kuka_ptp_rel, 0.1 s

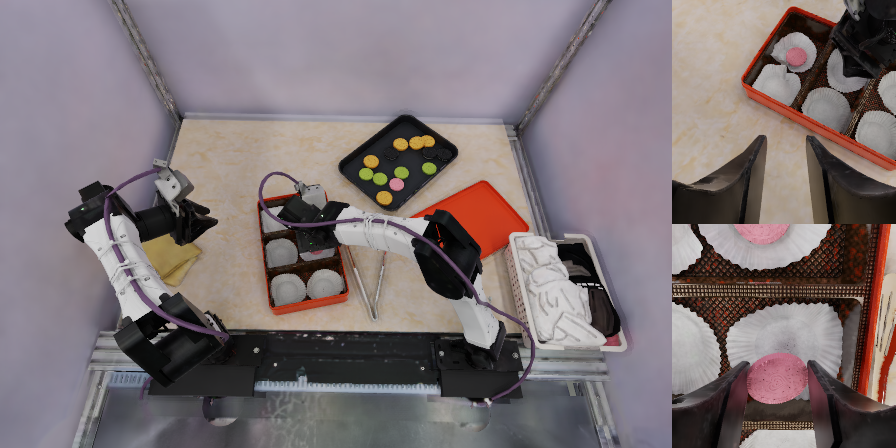R joints 61 123 95 -39 23 43, 272 93 56, 49 13 -86, 23 -97 -2, 43. L joints 39 68 65 -81 68 84, 236 313 253, 62 -69 -39, -75 -67 -1, 29. Camera -149 42 932, 48 0 -88, 2 -100 1

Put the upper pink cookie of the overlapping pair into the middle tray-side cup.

R: PTP_REL {A1 0.07, A2 0.05, A3 -0.05, A4 0.13, A5 0.02, A6 0.07}
R: GRIP(32.5)
L: GRIP(30.3)
